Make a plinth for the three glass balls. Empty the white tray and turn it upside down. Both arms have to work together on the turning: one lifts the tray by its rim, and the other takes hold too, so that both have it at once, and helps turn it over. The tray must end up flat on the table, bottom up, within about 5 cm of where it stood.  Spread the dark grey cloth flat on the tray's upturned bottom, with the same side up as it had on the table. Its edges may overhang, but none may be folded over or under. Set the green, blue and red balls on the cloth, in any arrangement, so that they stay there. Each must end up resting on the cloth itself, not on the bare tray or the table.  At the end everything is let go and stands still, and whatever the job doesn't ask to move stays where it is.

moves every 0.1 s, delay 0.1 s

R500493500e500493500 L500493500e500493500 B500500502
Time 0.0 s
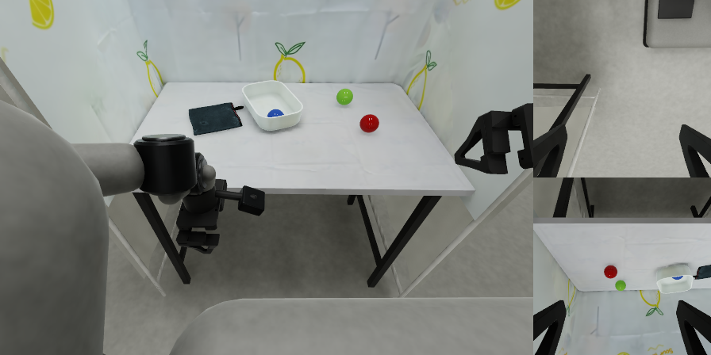C545 R574563316496583556400496499089e616560231 L470617322501600501499501400089e413530269

R500483500e500486501 L501484501e500485500
R499481501e500482501 L500480502e500481501
R499485501e500480500 L499480501e499480501
R500479501e500477500 L499479499e498478502
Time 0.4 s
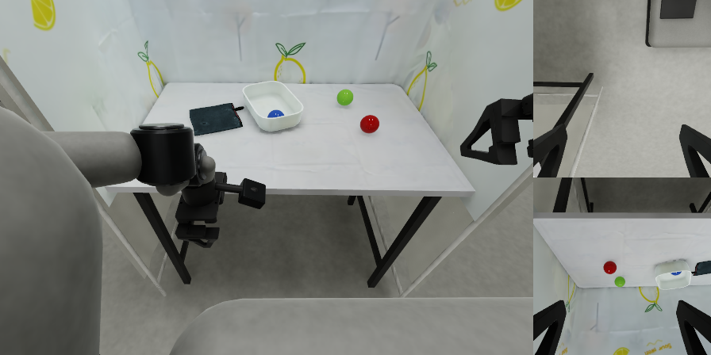C545 R574559316496582557400496499089e616558231 L470613323501600503498503400089e413528269

R499475500e500477500 L499477500e499476502
R499475500e499477499 L499478501e499477502
R500476500e499476499 L500478499e498477502
R499475500e500476500 L500477500e499477502
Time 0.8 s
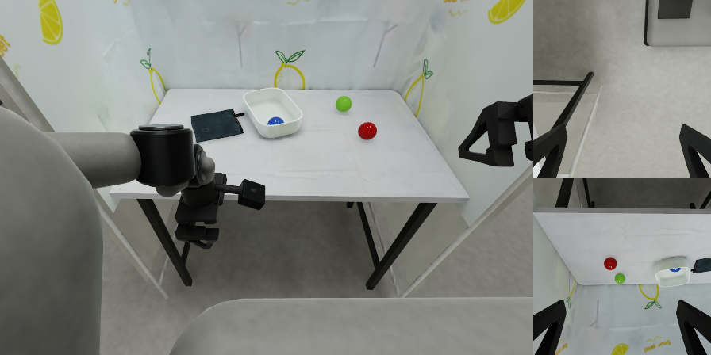C546 R576558317497583556400497499089e618555233 L473610323501600502498502400089e415525270

R501473501e500477500 L500477500e499477502
R500474501e500477500 L500477501e499478502
R499479501e500476500 L500477500e499477502
R499475500e500477500 L500477500e499477502
